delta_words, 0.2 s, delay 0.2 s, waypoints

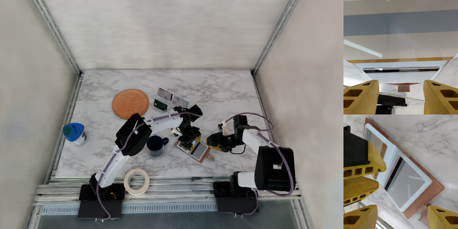R 215 912 370, -66 75 11, 75 66 -6, 48. L 139 939 381, 41 87 -29, 61 -2 79, 43. Camera 970, 2 86 51, 100 -2 0

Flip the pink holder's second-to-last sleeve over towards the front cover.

R right 1 down 6 near 8 tipnear 2 open 1 L right 0 tipaway 0 close 1
